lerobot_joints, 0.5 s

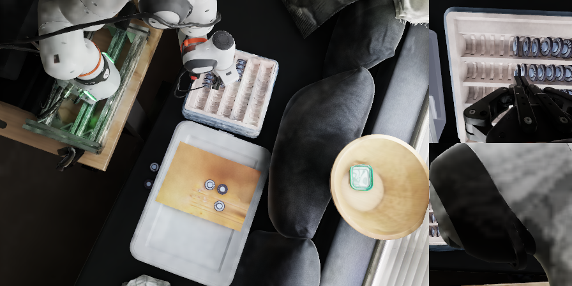R joints 29 47 -1 -136 -3 181 27, 376 209 -154, -2 0 -100, -8 100 0, 5. Camera 553 -318 1200, -7 20 -98, 94 34 0
{"j1.pos": 28.9, "j2.pos": 46.5, "j3.pos": -0.8, "j4.pos": -136.0, "j5.pos": -2.8, "j6.pos": 181.0, "j7.pos": 26.5, "grip.pos": 6}

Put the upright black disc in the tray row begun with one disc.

{"j1.pos": 29.4, "j2.pos": 52.2, "j3.pos": -1.1, "j4.pos": -131.7, "j5.pos": -1.9, "j6.pos": 183.4, "j7.pos": 27.6, "grip.pos": 0}
